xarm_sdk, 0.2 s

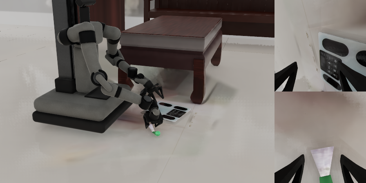R 409 -31 31, -29 34 -90, 78 62 -1, 57. L 413 130 143, 67 -15 -73, -70 21 -69, 65. Camera 890 -1667 875, -31 89 -34, 94 33 0
right.set_servo_cartesian([409.2, -31.4, 31.0, -179.1, -26.3, 128.2])
right.set_gripper_position(540)
left.set_servo_cartesian([412.5, 129.8, 142.7, -136.7, 2.4, -104.7])
left.set_gripper_position(611)

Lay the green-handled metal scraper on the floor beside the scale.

right.set_servo_cartesian([411.0, -30.1, 29.3, -179.6, -26.2, 128.1])
right.set_gripper_position(554)
left.set_servo_cartesian([413.6, 128.9, 144.4, -136.2, 2.4, -104.7])
left.set_gripper_position(619)
